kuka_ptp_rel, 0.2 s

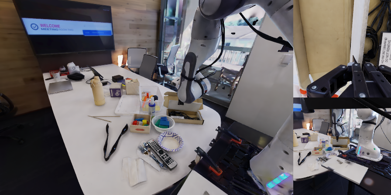R joints 3 46 -23 -130 -1 195 -51, 538 -245 129, 29 -34 -90, -59 68 -44, 5. Camera 107 465 591, 66 -58 -47, -66 -76 1

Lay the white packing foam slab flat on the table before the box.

PTP_REL {A1 0.02, A2 0.10, A3 0.02, A4 0.07, A5 0.03, A6 0.03, A7 0.02}
GRIP(0.3)
